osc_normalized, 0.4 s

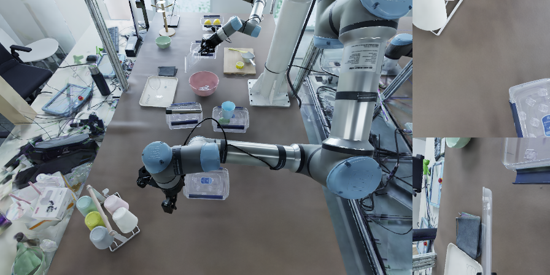R 469 -232 164, 77 5 -64, -63 -9 -77, 11. L 486 843 251, -6 -3 -100, -23 -97 5, 88. Camera 368 1123 1015, 3 -59 -81, -100 -4 0

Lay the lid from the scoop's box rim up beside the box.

[0.005, 0.001, -0.140, 0.006, 0.003, -0.006, 1.00, 0.000, 0.000, 0.000, 0.000, 0.000, 0.000, -1.00]
